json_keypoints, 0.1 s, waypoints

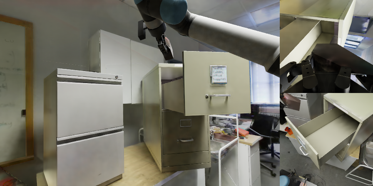R 447 2 793, 43 -83 -35, 29 -24 92, 50. Camera -27 518 539, 80 -59 3, -59 -80 -2
{"arm": {"points": [395.5, 101.1, 835.8, 437.0, 10.0, 760.8, 457.8, -6.9, 825.8]}}

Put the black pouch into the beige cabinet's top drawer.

{"arm": {"points": [421.2, 28.5, 803.2, 450.8, -60.0, 726.3, 460.4, -73.2, 750.8]}}
